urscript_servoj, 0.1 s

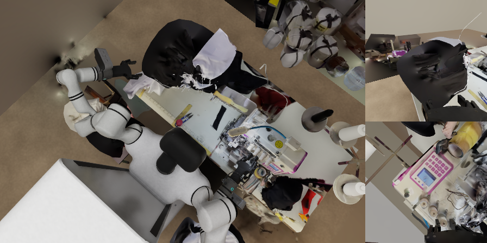R joints -39 95 -150 -102 50 -56 96, 275 -247 209, 100 0 0, 0 70 -71, 28. L joints 18 -102 22 99 91 108 -120, 234 420 229, 76 -32 -57, -38 -92 1, 64. Camera 3 -71 1375, 16 14 -98, 66 -75 0
servoj([-0.6871, 1.6521, -2.6116, -1.7758, 0.8786, -0.9774, 1.6742]) # right
rq_move(144) # right
servoj([0.3217, -1.7744, 0.3780, 1.7221, 1.5894, 1.8816, -2.0957]) # left
rq_move(0) # left

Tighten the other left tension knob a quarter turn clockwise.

servoj([-0.6615, 1.6741, -2.5842, -1.7858, 0.9059, -0.9358, 1.6552]) # right
rq_move(153) # right
